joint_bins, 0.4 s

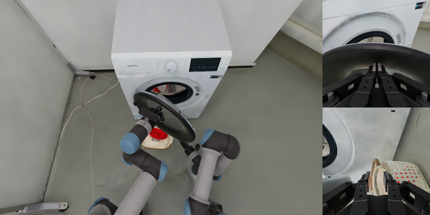R joints -201 -5 118 -277 -37 76, 530 -100 171, 83 54 -17, -14 -10 -98, 25. L joints -212 -95 118 -173 -89 0, 572 57 672, 75 -44 -50, -51 -86 0, 1. Camera 224 58 1468, 41 -1 -91, -4 -100 0

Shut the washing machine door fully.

128 128 128 128 128 128 76 120 137 120 128 146 117 1
